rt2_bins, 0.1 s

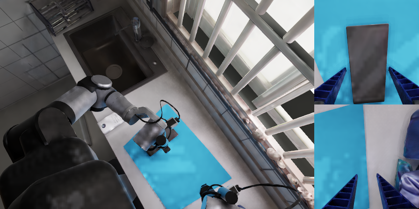R 332 -237 66, 14 -1 -99, -8 -100 0, 42. L 298 89 18, 18 -2 -98, 9 -100 4, 92. Camera 213 -23 978, 17 27 -95, 85 -53 0

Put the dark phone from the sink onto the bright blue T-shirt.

0 128 128 128 128 128 128 154 128 129 139 128 127 128 25
